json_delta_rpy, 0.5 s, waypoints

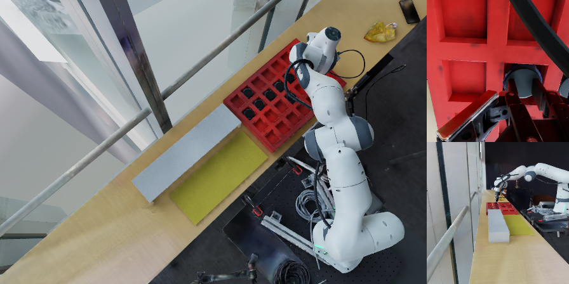R 633 -497 47, 14 1 -99, -7 100 0, 24. Camera 341 362 1466, 20 -19 -96, -67 -74 1

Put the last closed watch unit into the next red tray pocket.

{"arm": {"position": {"x": -2.8, "y": -0.1, "z": 16.0}, "rotation": {"roll": 0.3, "pitch": 0.2, "yaw": -0.2}, "grip": 0.32}}
